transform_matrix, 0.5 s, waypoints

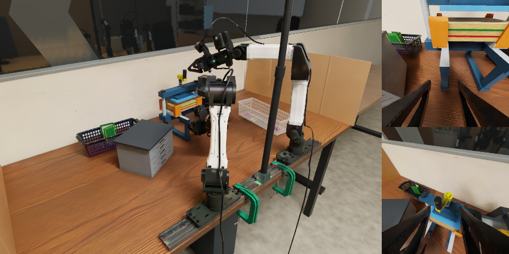R 476 -40 359, 84 40 -38, 43 -90 2, 50. L 388 31 105, 93 9 -34, 9 -100 0, 50. Camera -414 679 646, 69 -55 -47, -62 -78 -1
right matrix: 0.334 0.435 0.836 0.476 0.177 -0.900 0.397 -0.040 0.926 0.016 -0.378 0.359; gripper: 0.050
left matrix: 0.342 0.095 0.935 0.388 0.034 -0.996 0.088 0.031 0.939 0.001 -0.343 0.105; gripper: 0.050

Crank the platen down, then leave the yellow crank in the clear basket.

right matrix: 0.331 0.458 0.825 0.472 0.186 -0.889 0.418 -0.030 0.925 0.015 -0.380 0.358
left matrix: 0.346 0.090 0.934 0.388 0.032 -0.996 0.084 0.032 0.938 0.001 -0.347 0.104
